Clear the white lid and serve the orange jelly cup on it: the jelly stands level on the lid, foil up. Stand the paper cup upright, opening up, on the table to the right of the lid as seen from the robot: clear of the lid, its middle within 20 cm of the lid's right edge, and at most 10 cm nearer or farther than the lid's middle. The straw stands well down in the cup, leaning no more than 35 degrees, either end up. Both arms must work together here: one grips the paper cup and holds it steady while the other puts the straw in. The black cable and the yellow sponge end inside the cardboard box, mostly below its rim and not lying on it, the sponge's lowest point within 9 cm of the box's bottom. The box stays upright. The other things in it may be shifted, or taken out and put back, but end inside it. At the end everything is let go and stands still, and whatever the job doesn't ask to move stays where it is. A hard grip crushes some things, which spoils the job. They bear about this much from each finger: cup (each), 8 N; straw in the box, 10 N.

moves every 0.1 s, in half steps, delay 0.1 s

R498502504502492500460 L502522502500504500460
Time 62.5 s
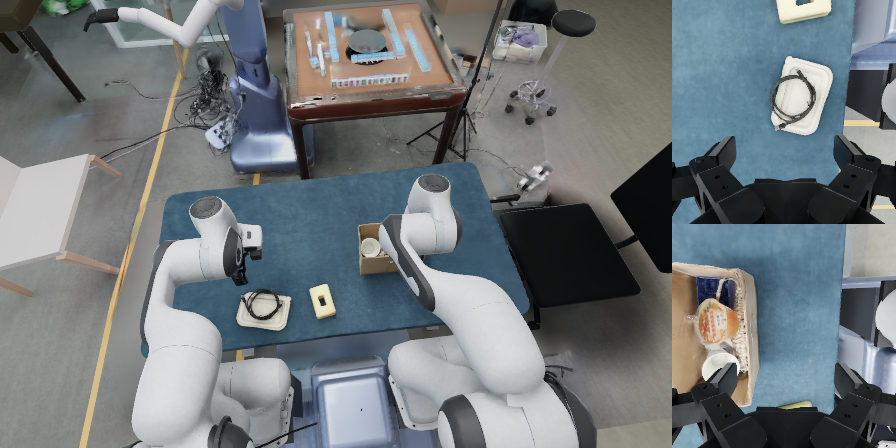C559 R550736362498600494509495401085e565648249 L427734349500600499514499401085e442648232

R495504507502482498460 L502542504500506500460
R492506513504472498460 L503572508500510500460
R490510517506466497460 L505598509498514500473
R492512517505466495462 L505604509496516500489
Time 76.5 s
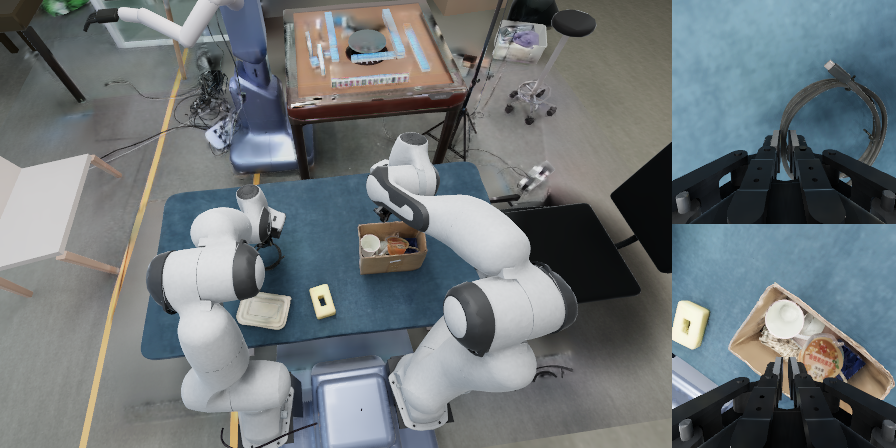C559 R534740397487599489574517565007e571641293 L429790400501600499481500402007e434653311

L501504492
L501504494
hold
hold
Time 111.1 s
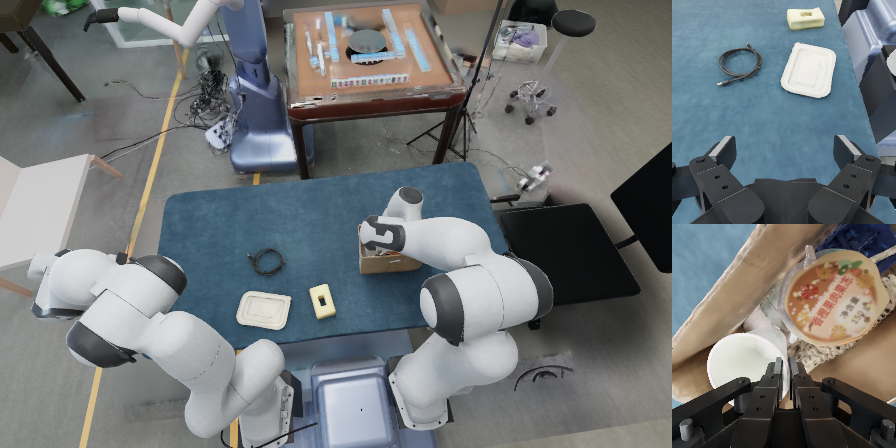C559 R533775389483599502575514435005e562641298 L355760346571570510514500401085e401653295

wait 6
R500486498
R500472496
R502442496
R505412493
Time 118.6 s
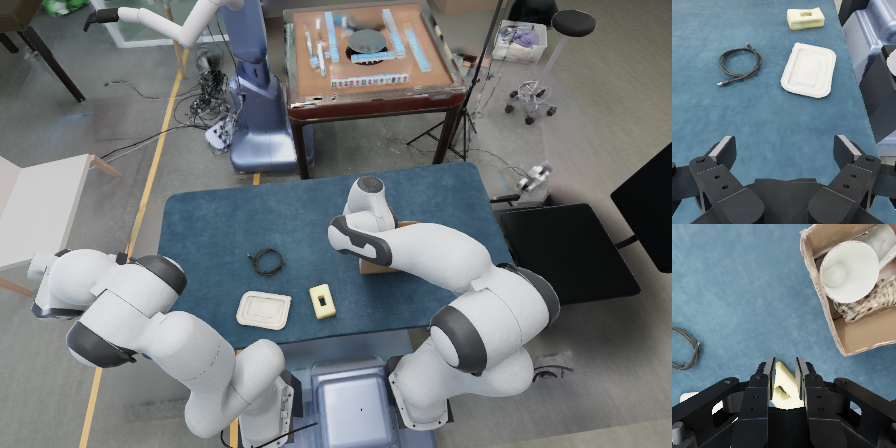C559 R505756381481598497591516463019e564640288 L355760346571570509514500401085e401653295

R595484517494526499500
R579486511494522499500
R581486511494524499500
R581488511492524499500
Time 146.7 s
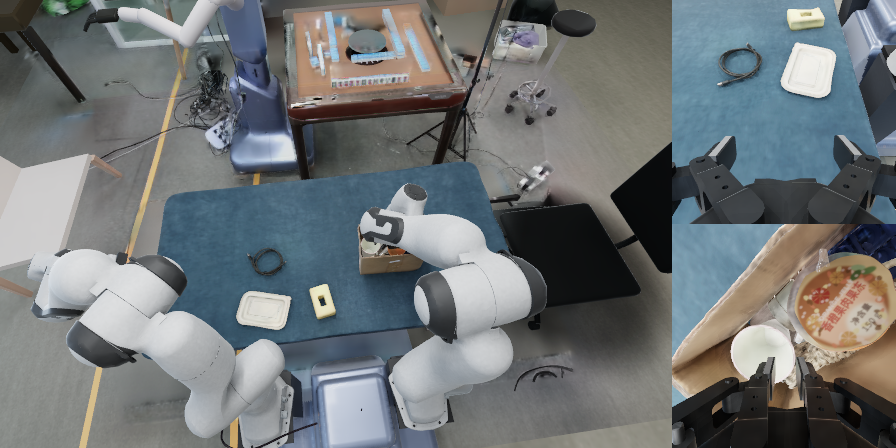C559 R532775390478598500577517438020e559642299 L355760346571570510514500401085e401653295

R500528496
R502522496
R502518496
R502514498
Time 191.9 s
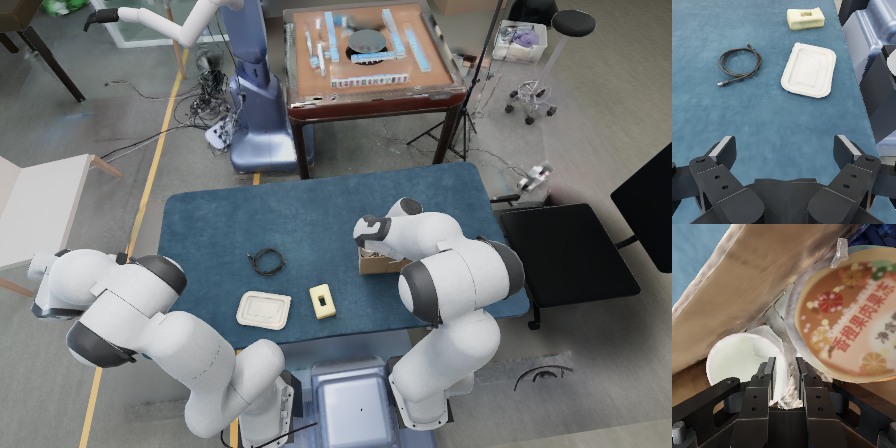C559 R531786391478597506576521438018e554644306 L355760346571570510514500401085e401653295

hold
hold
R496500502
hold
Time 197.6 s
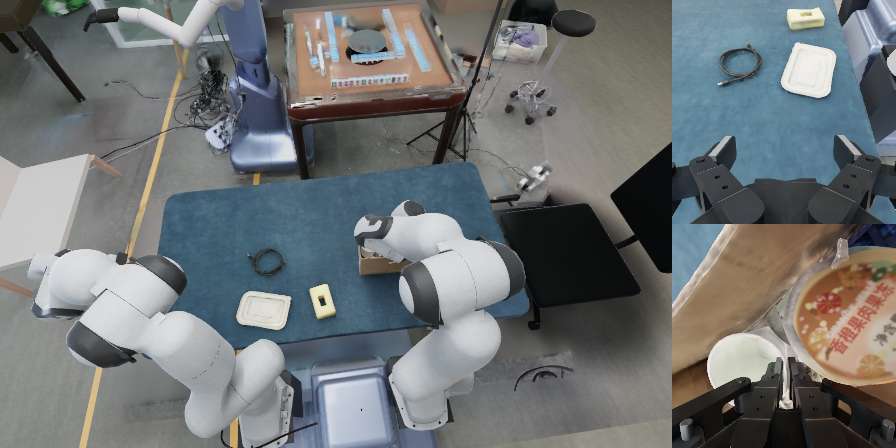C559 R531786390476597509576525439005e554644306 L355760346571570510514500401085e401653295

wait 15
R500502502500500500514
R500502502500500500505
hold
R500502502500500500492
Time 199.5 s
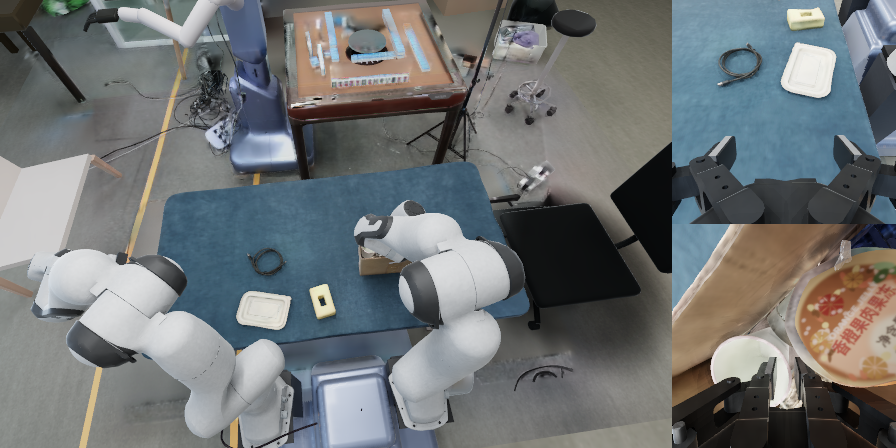C559 R531786390476597509576525439010e554644306 L355760346571570510514500401085e401653295

hold
hold
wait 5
R500500498500500500495
R500500498500500500495
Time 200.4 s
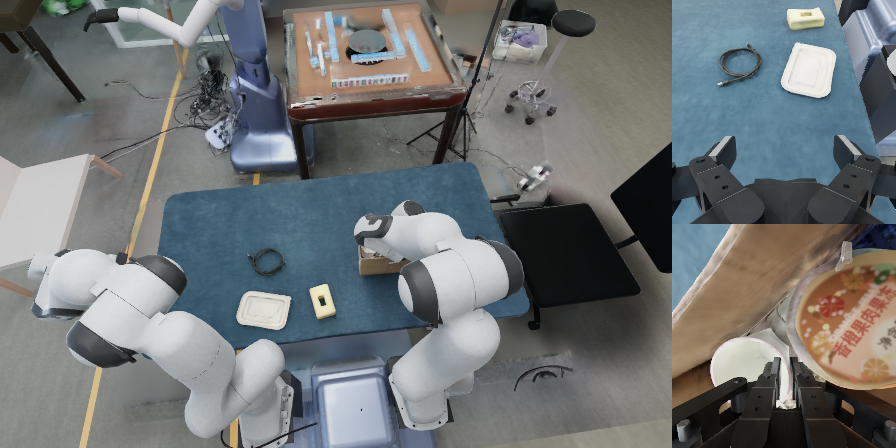C559 R531786391476597509576525439009e553644307 L355760346571570510514500401085e401653295

hold
hold
hold
hold
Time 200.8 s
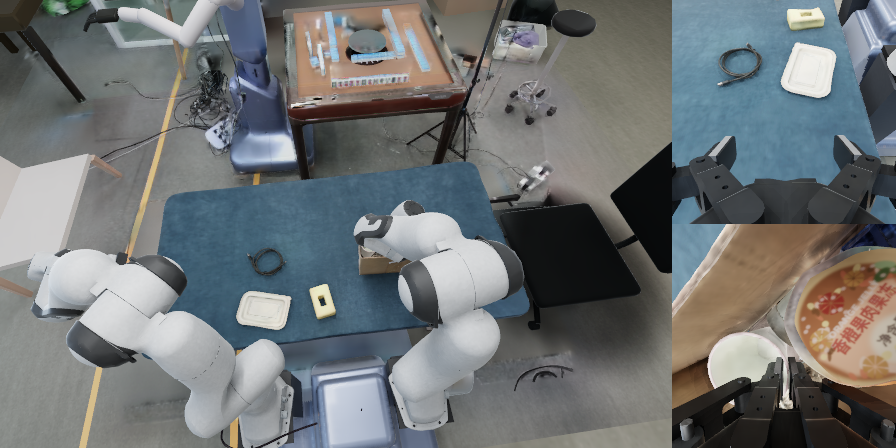C559 R531786391476597509576525439005e553644307 L355760346571570510514500401085e401653295

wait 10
R500498500
R500496500
R502492500
R502490500
R504484498
R504480498
R506472497
R508466497
R511458495
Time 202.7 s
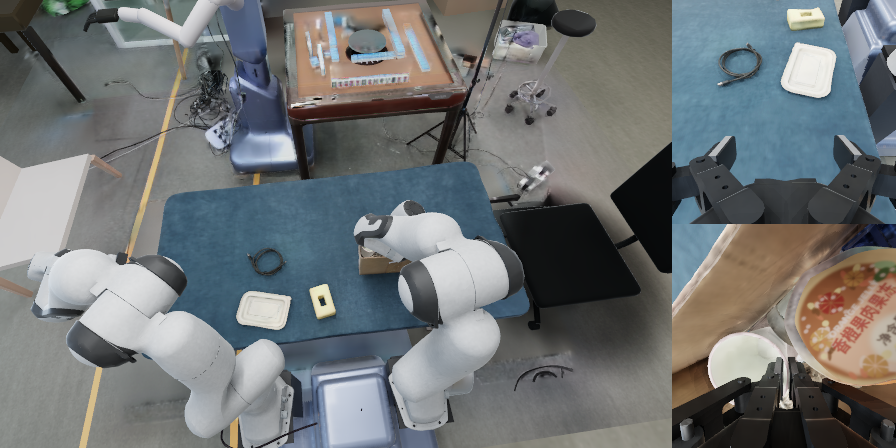C559 R531786391476597509576525440005e554643306 L355760346571570510514500401085e401653295

R511454491
R511452489
R514452485
R516452482
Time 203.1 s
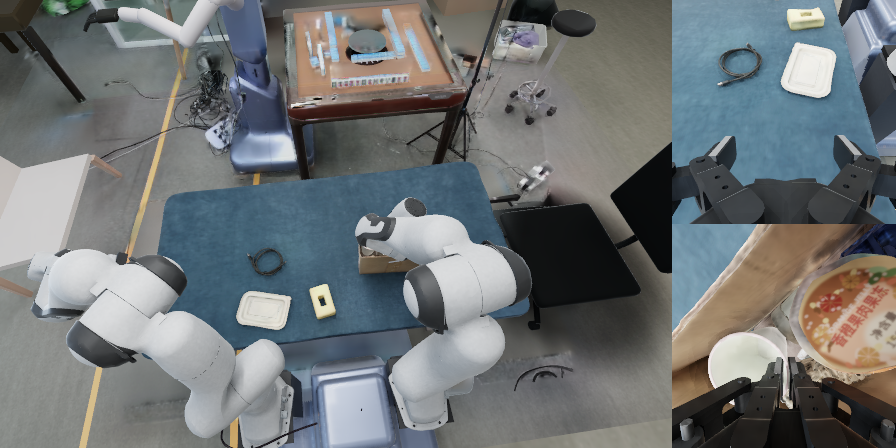C559 R531781391476596510576525440005e556642302 L355760346571570510514500401085e401653295

R518454480
R519454478
R519456476
R519456476
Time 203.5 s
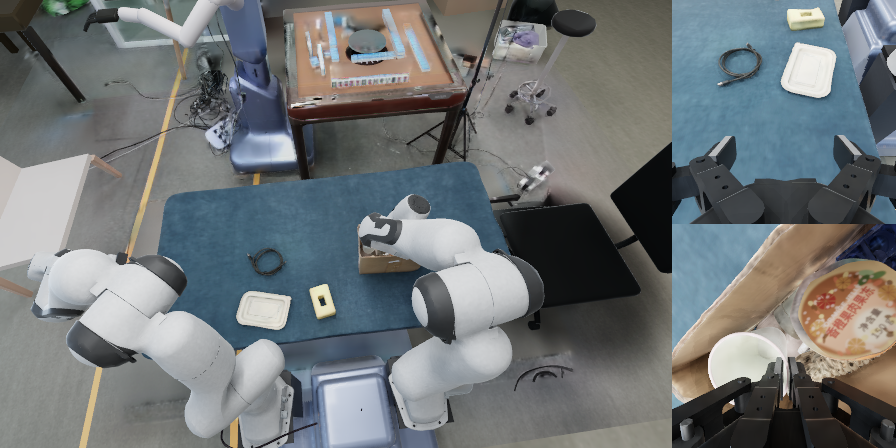C559 R533776391475596510575526440005e559641297 L355760346571570510514500401085e401653295

R517458478
R517458478
R514458480
R514460480
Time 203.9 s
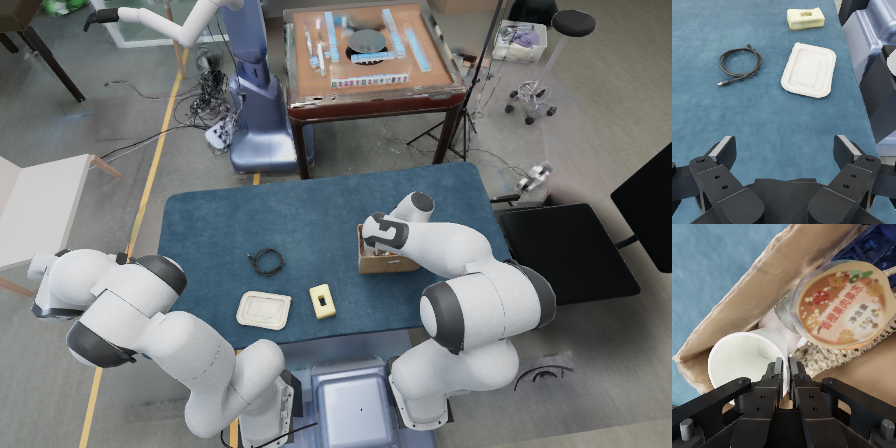C559 R533772390474596510575526440005e562641293 L355760346571570510514500401085e401653295

R514462480
R514470482
R512480483
R512486483496500496495
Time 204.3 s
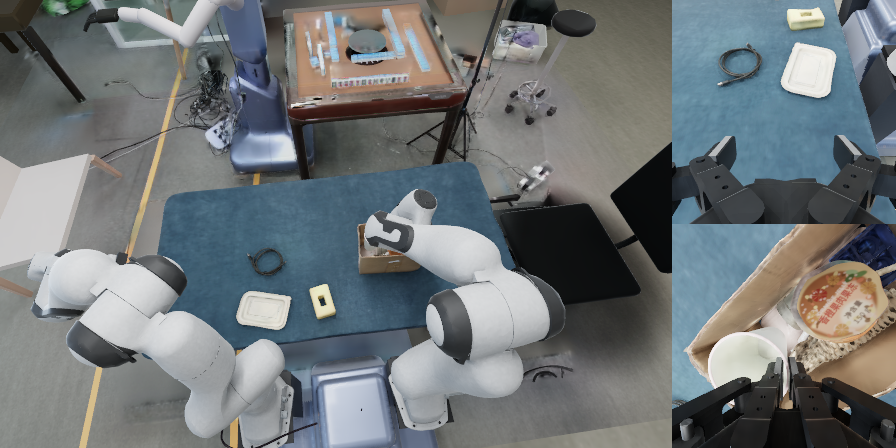C559 R534768389474596510575527440005e564640289 L355760346571570510514500401085e401653295

R512490483497500494514
R512492485497500494500
R512492485497500494500
R510490487498500496490
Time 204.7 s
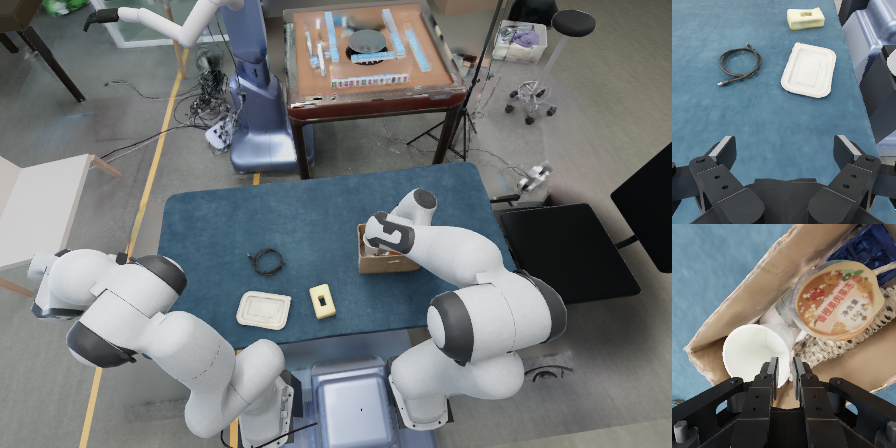C559 R534768388475596509575525439019e564640288 L355760346571570510514500401085e401653295

R507492491498500498486
R503494494500500500487
hold
hold
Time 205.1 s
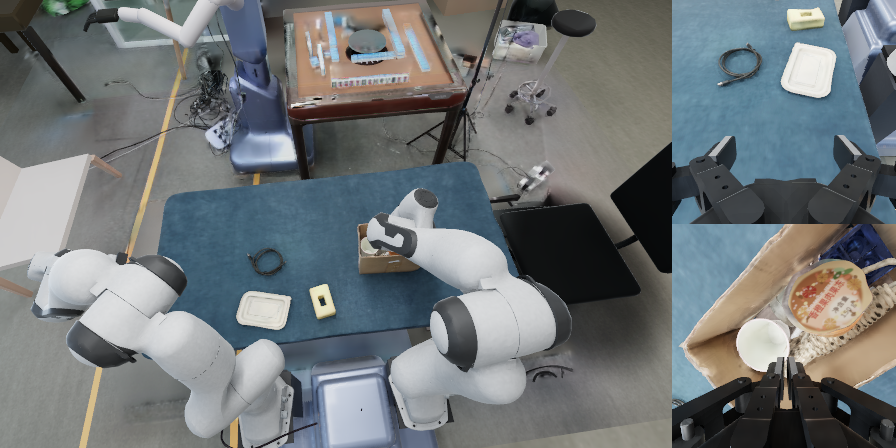C559 R535766387476597509575525439004e565640286 L355760346571570510514500401085e401653295

hold
R500504502
R500502504
R500502504
R500502504
R500502504
R500502504
R500502504
R497510508496496498514
R495518509495494495513
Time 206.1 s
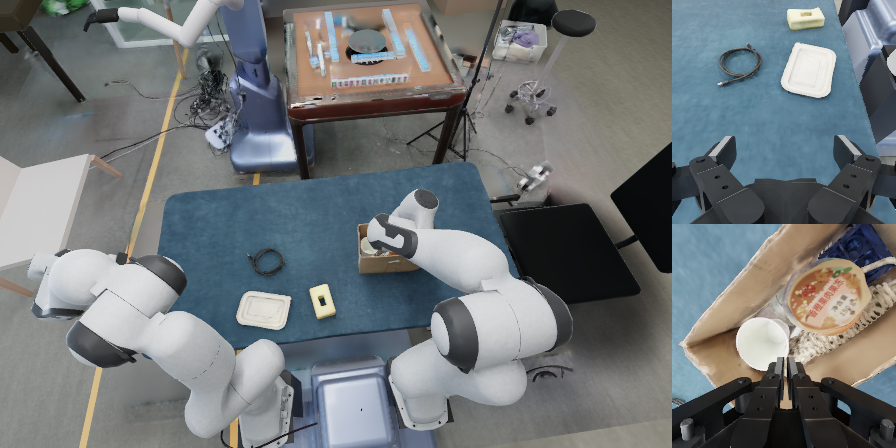C559 R535766387476597509576524439006e565640287 L355760346571570510514500401085e401653295

R490530515491490495511
R486538520487486492500
R485546522487484492500
R485548524489484495500
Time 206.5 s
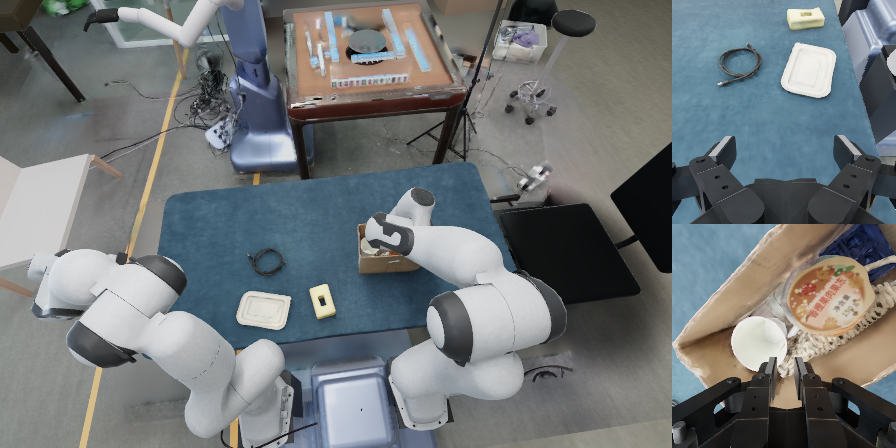C559 R534770387478597504578520441017e563641291 L355760346571570510514500401085e401653295

R490540521491488495500
R490536515494492497500
R491528511496494500500
R491524509498494502500
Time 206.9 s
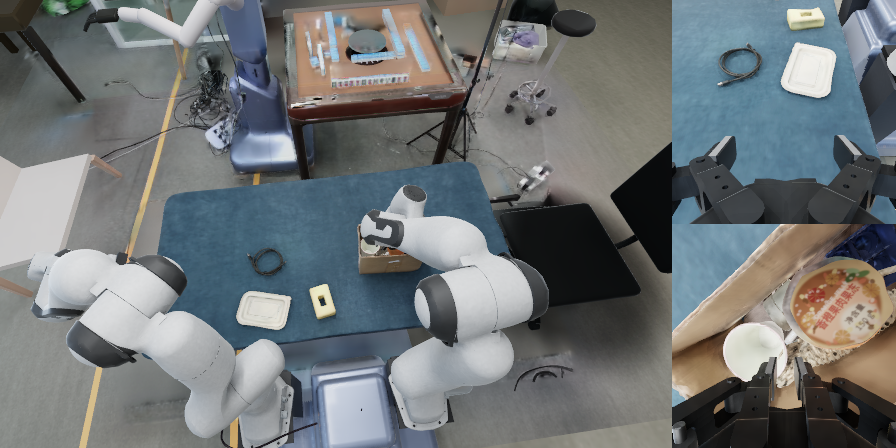C559 R534775388481598499581515443017e559641298 L355760346571570510514500401085e401653295

R491518509
R491518509
R489520511
R487522511
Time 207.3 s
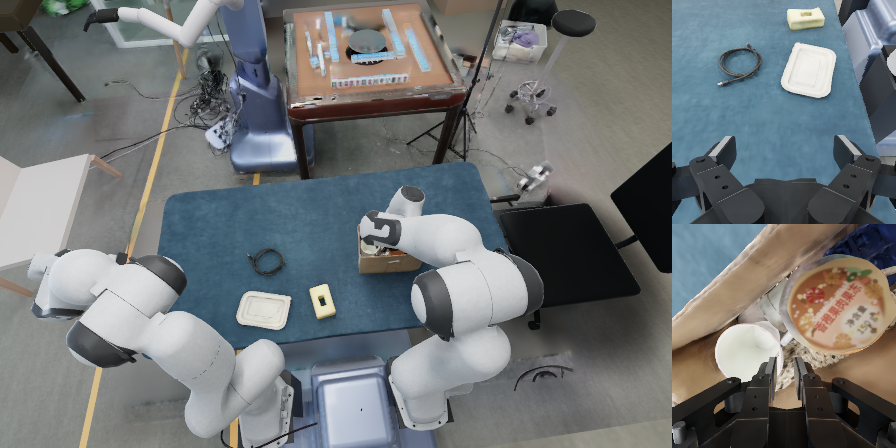C559 R534778388482598497582513444017e558642300 L355760346571570510514500401085e401653295

R486520513504500504500
R486516515504500504500
R486510515504500504500
R486508513503500506500
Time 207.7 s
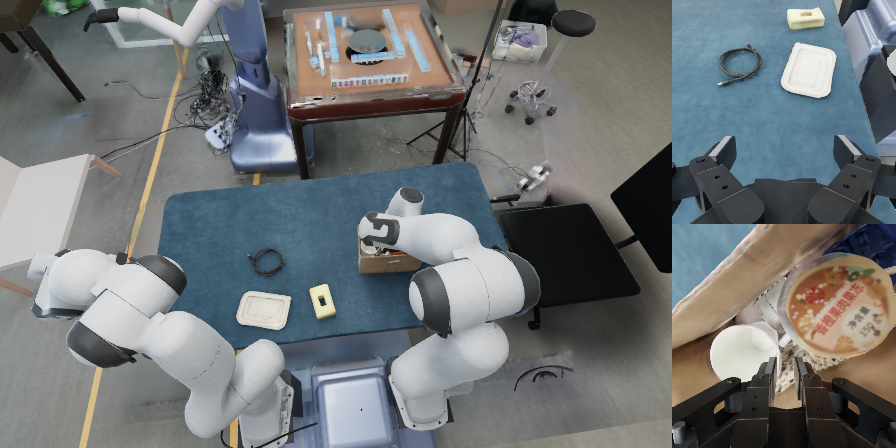C559 R534779388482598497582513444017e558642301 L355760346571570510514500401085e401653295

R488506515503500506500
R488506515503500506500
R491506511
R493506509
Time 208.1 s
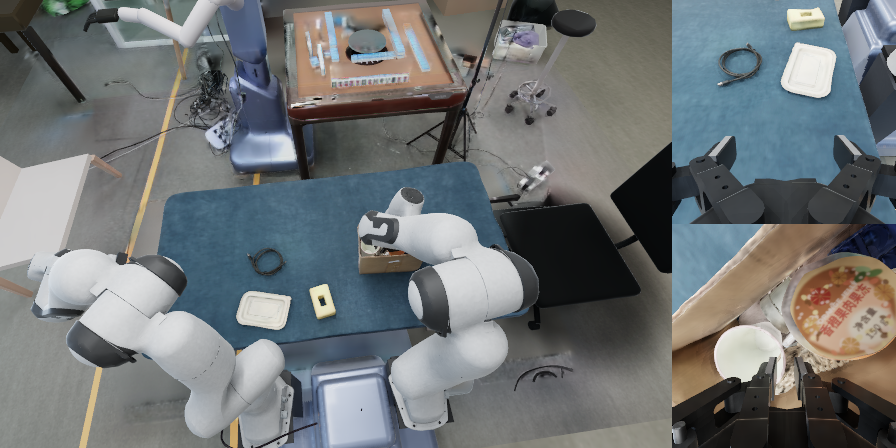C559 R533780389480598498582515445017e557642302 L355760346571570510514500401085e401653295

R497504506
hold
hold
R502496498
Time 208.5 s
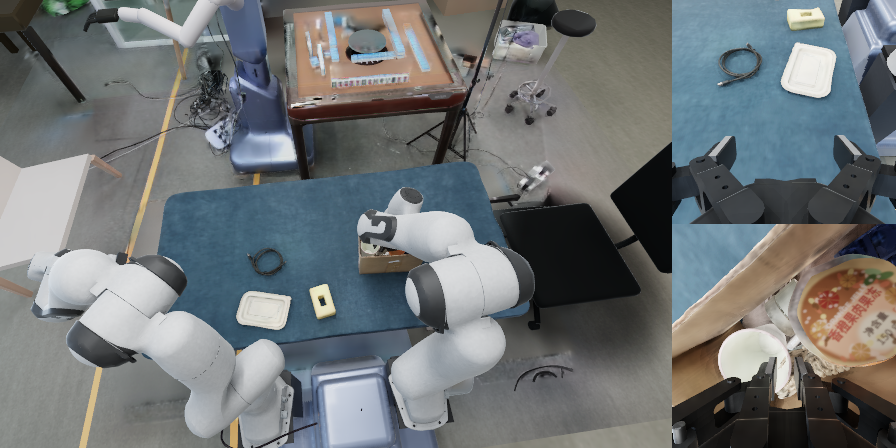C559 R532780390480598498582516445017e556643303 L355760346571570510514500401085e401653295

R502496498
R502496498
R502496498
R502496498
R502496498
R500496496
R500496496
R498496496
R498496496
R498500496
R496504496
R497510494
R495516493
R495522493
R495526493
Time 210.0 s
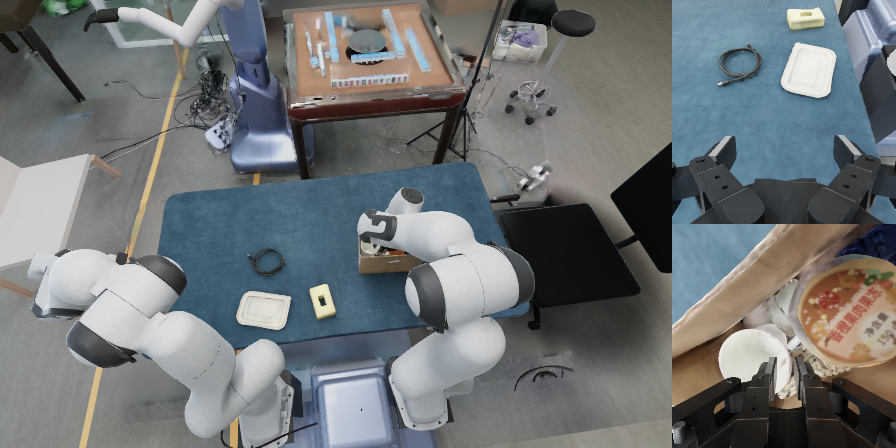C559 R532781389479598498582517445017e556643303 L355760346571570510514500401085e401653295

R496528496
R496530498
R496530500500500496494
R496530502500500496494
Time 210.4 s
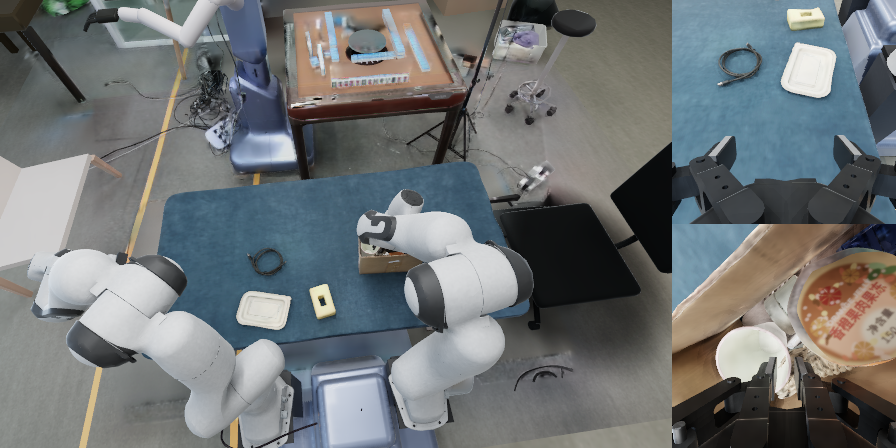C559 R532782389479598499582517445014e556643304 L355760346571570510514500401085e401653295

R496526500500500498495
R496524500
R498520500
R498518500
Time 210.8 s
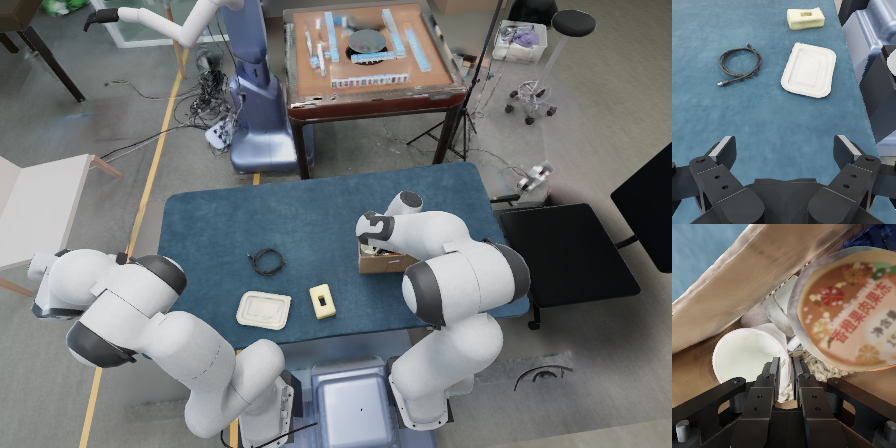C559 R531783389479598499582517445011e555643305 L355760346571570510514500401085e401653295

R498516500
R498516500
R498516500
R500512500
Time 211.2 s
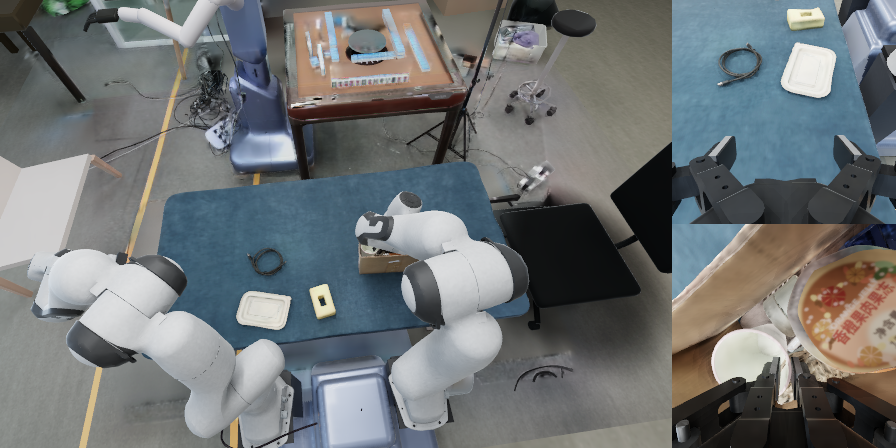C559 R531785389479598499582517445011e555643306 L355760346571570510514500401085e401653295

R500508500
R502500502
R502496504
R502494504
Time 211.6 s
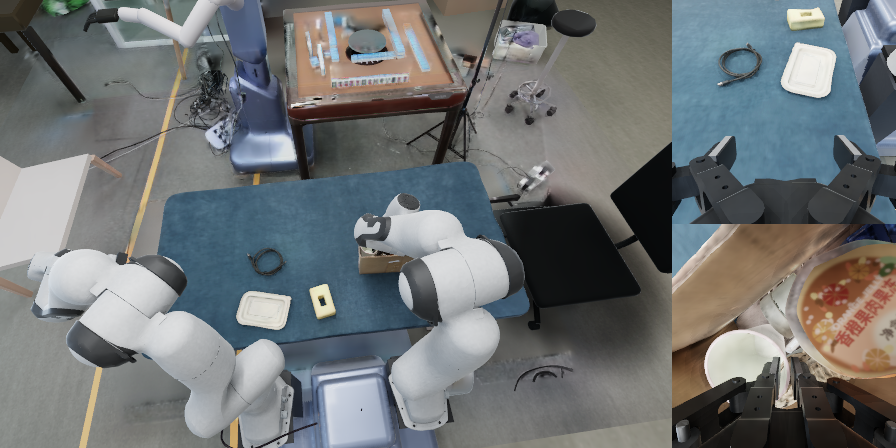C559 R531786388480598499582516445011e554644307 L355760346571570510514500401085e401653295

R502494504
R502494504
R500494502
R498496500
R498496498
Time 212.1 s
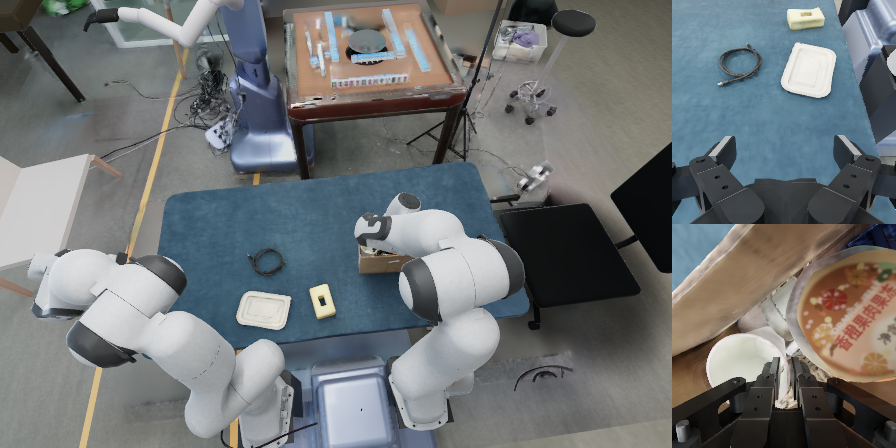C559 R531786389480598499582516445011e554644307 L355760346571570510514500401085e401653295

R498498498
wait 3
R500498496502500502500
R500498496
R500498496
R500498496
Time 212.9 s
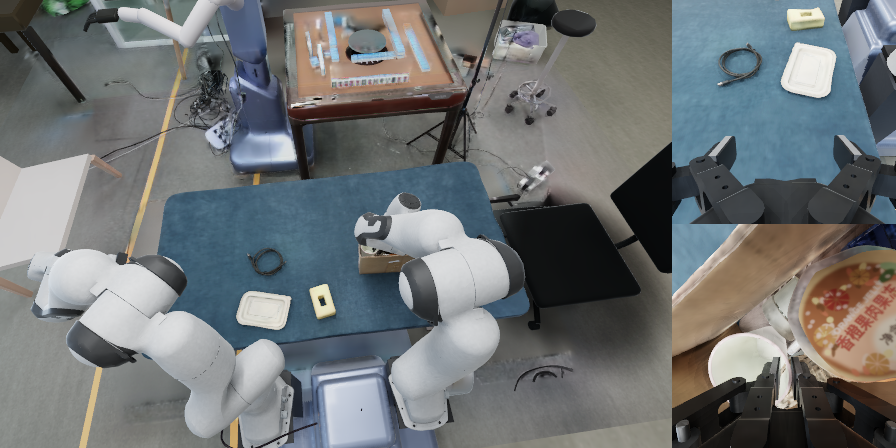C559 R531786389479598499582517445011e554644307 L355760346571570510514500401085e401653295

R500498496
R500498496500500502494
R500500496500500500494
R500500496500500500494
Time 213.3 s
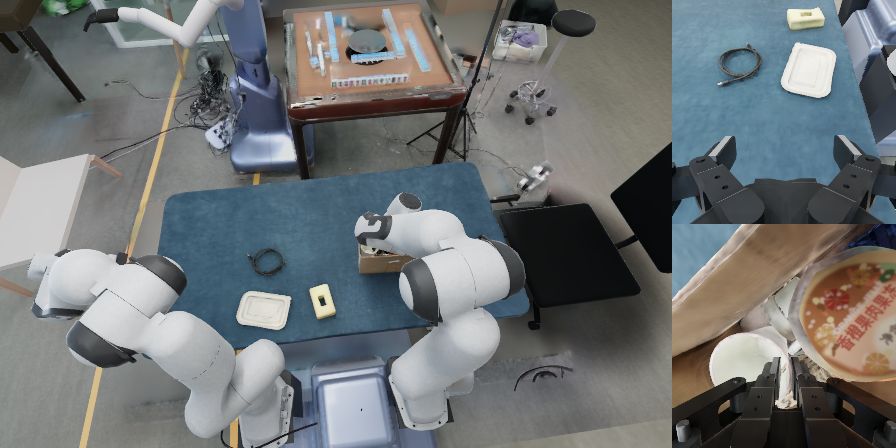C559 R531785389479598500582518445005e554644307 L355760346571570510514500401085e401653295

hold
hold
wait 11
R500502498500500500514
R500502498500500500505
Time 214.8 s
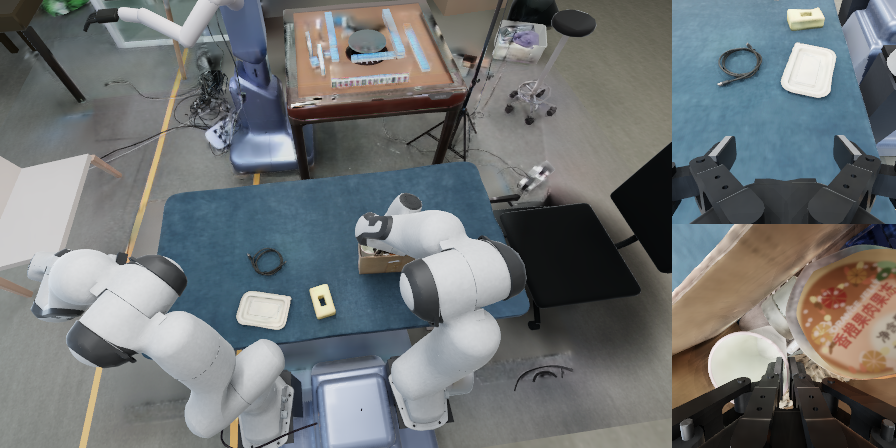C559 R531785389479598500582518445006e554644307 L355760346571570510514500401085e401653295

hold
R502498504500500500493
R502498504
R501498506
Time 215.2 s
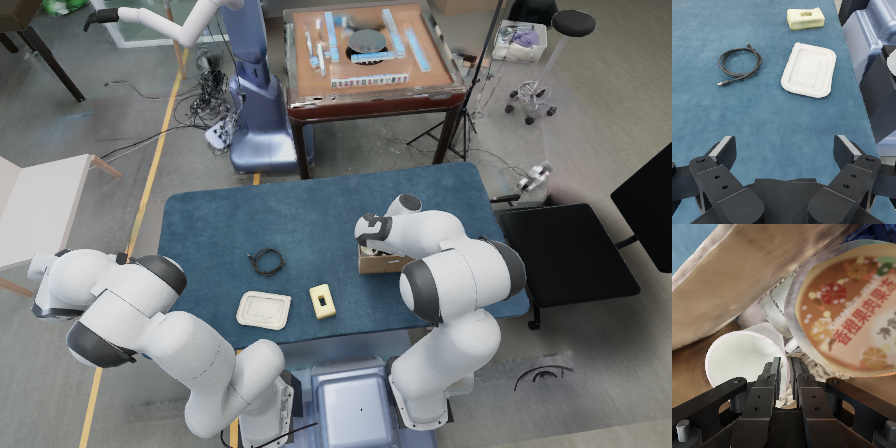C559 R531786388479598499582517445010e554644307 L355760346571570510514500401085e401653295

R501498506
R501498506
R501498506
R501498506
R502498504
R502500504500500500495
R502500502500500500495
R502500502500500500495
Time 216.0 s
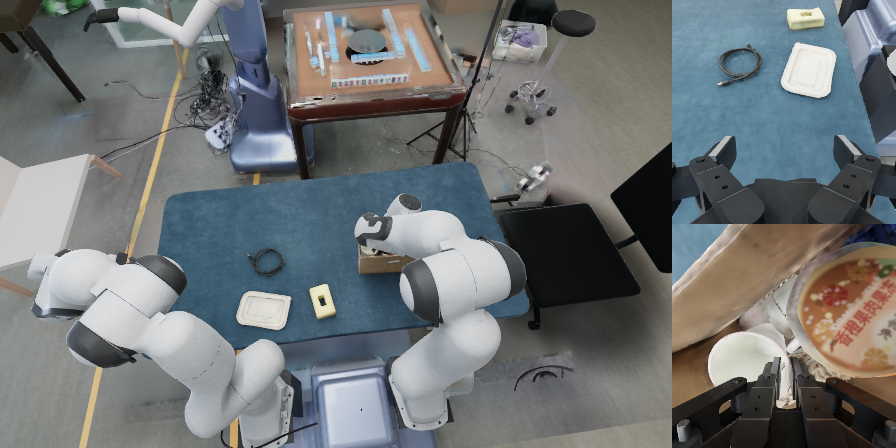C559 R531785389479598500582518445005e554644307 L355760346571570510514500401085e401653295

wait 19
R500500498
R502496500
R502492500
R504488500
R506482501
R506476501
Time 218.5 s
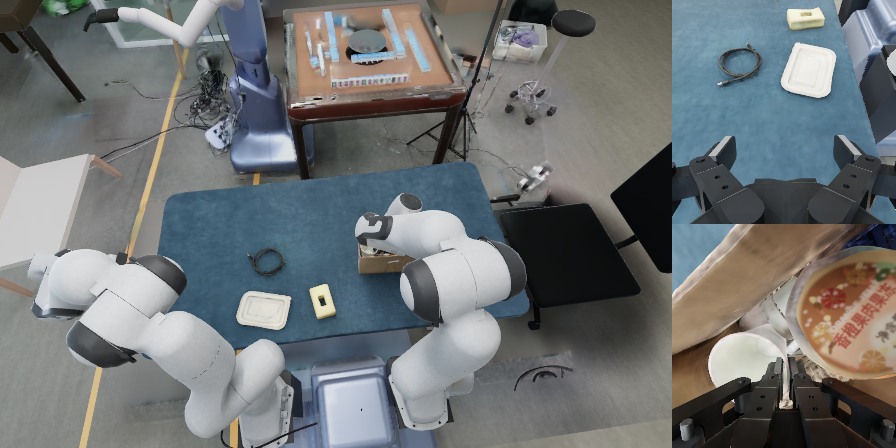C559 R531785389478598499582518445005e554644306 L355760346571570510514500401085e401653295

R508470501
R508466501
R510464501
R510464501
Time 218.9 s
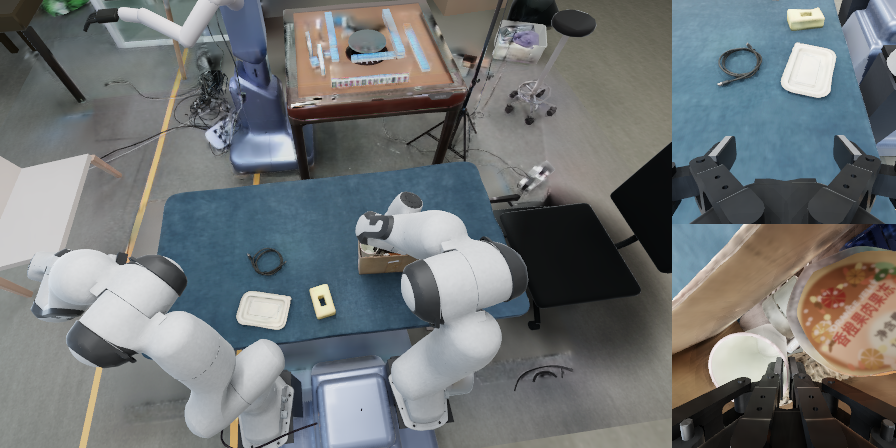C559 R531784389478598498582518446005e555643305 L355760346571570510514500401085e401653295

R512464501
R512470501
R512476501
R512480499
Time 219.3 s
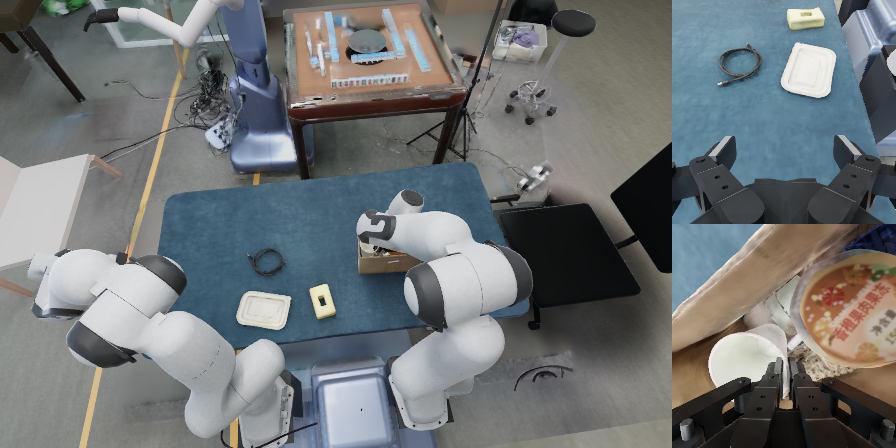C559 R531781389477597499582518446005e556643304 L355760346571570510514500401085e401653295

R512484499
R512484499
R512484499
R510484499
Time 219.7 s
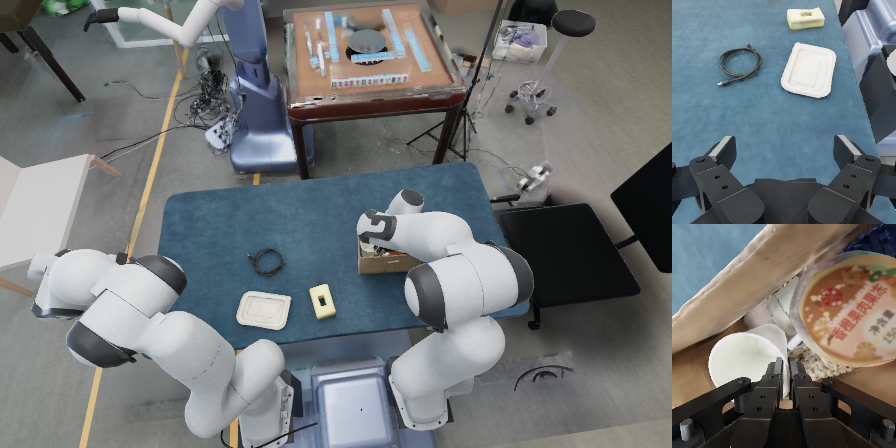C559 R532781389478598499582518446005e556643303 L355760346571570510514500401085e401653295

R508488499
R504494496
R502500496
R500504496
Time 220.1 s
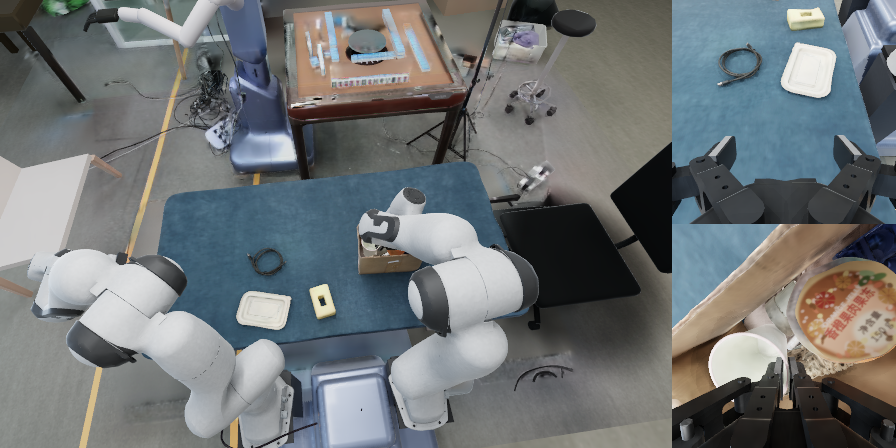C559 R533779389478598500582518445005e557642301 L355760346571570510514500401085e401653295

R498504498
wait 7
R498500502
R500496502
R500492502
R502486502
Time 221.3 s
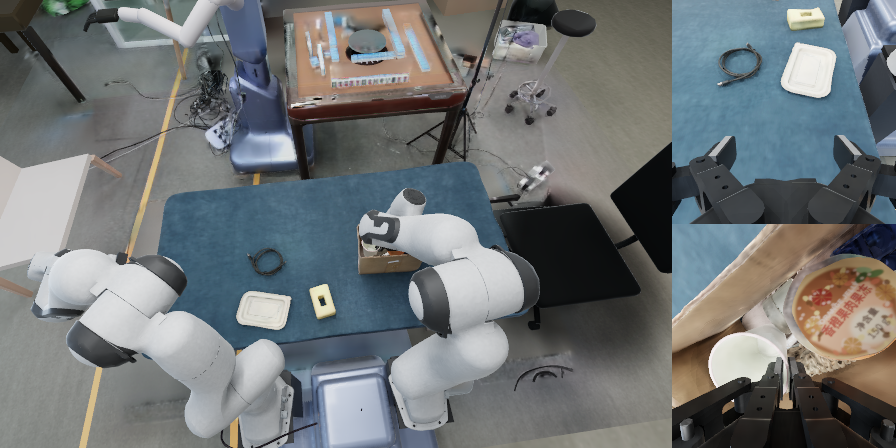C559 R533779389479598499582517445005e558642301 L355760346571570510514500401085e401653295

R502480502
R504474502
R504472500
R506470499
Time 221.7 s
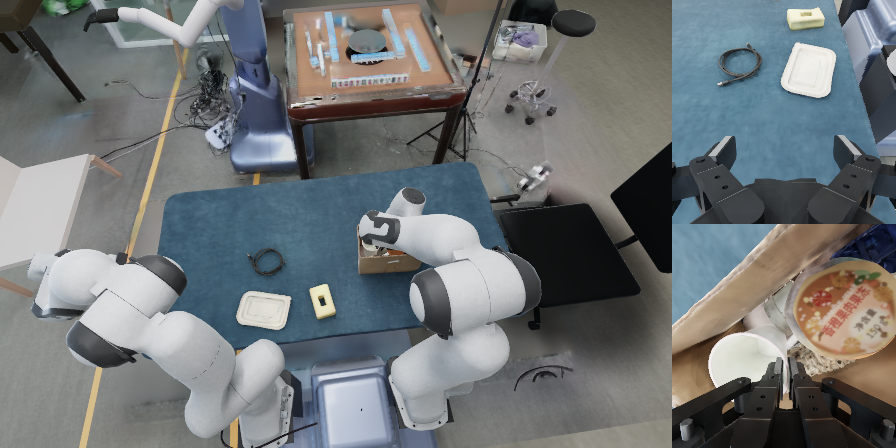C559 R533777389480598500582517445005e558642300 L355760346571570510514500401085e401653295

R508470497
R510470497
R513470495
R513470495
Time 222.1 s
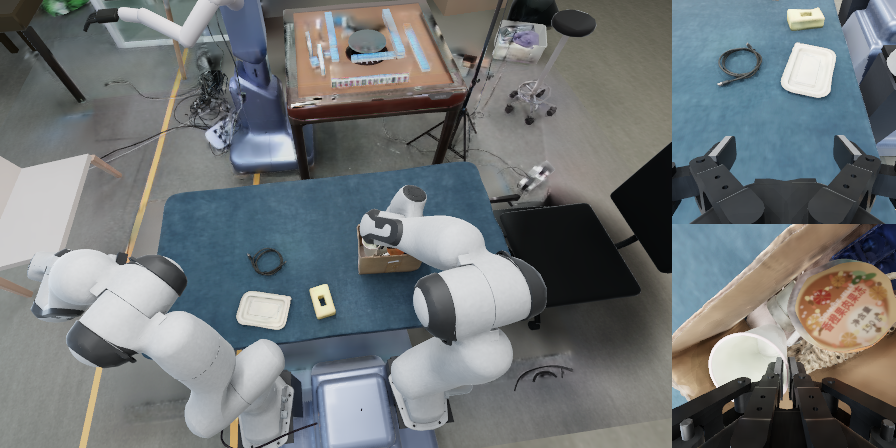C559 R533774389479598500582517445005e560641297 L355760346571570510514500401085e401653295

R513472495
R511472495
R511472493
R509472493
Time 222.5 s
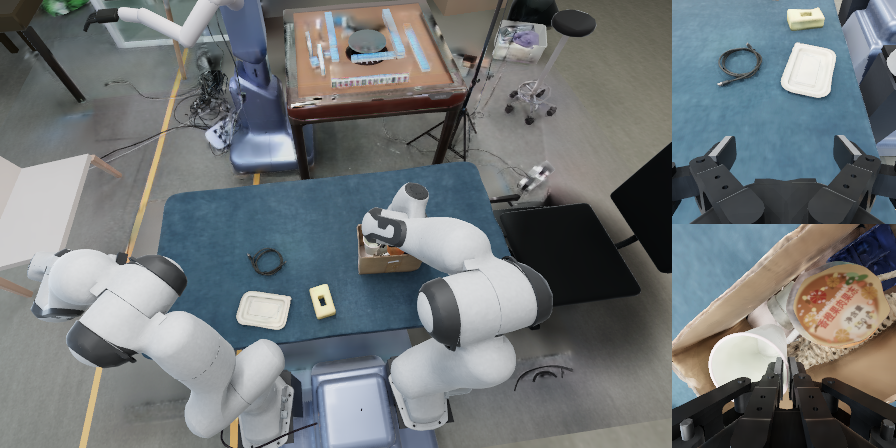C559 R534771389479598500582517445005e561641295 L355760346571570510514500401085e401653295

R509474493
R507474493
R507480495
R507486495
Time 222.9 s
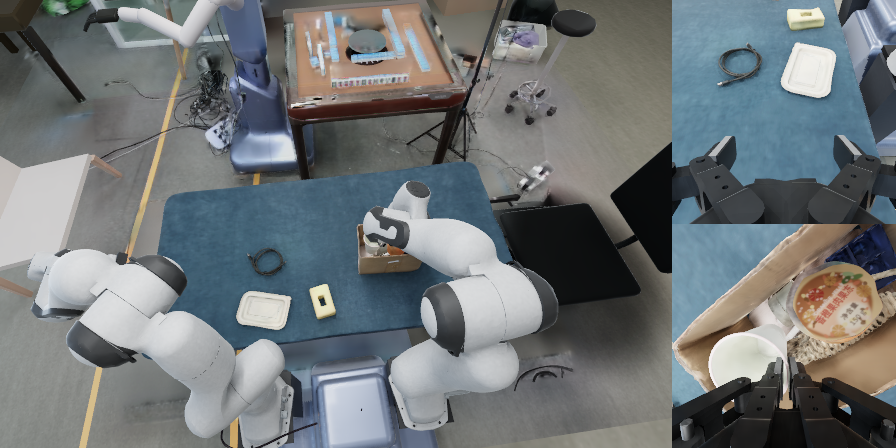C559 R534768388479598500582517445005e562641293 L355760346571570510514500401085e401653295

R507490495
R507494495
R507494495
R509494495
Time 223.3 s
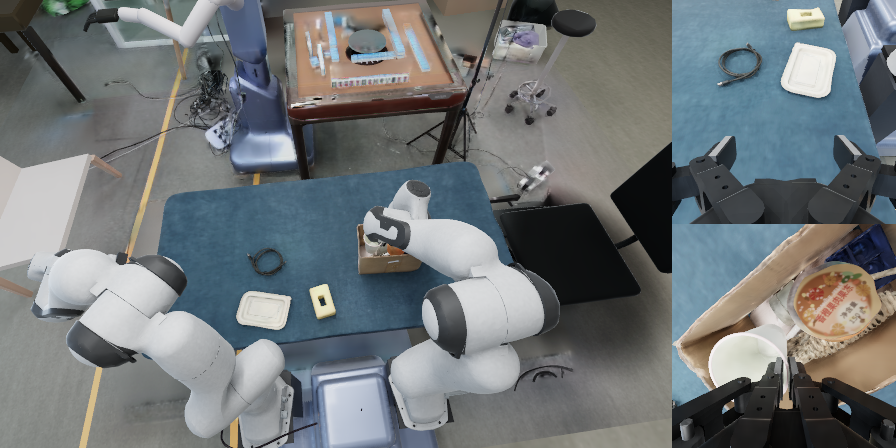C559 R534768388479598500582517445005e562640292 L355760346571570510514500401085e401653295

R506494497
R504494498
R502496500
hold
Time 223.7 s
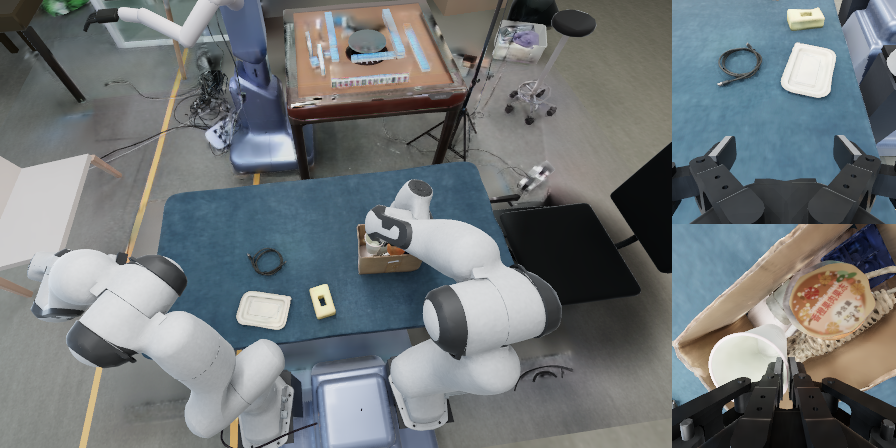C559 R535767388479598499581518445005e563640291 L355760346571570510514500401085e401653295

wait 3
R500496500
R500490500
R500478500
R500468502
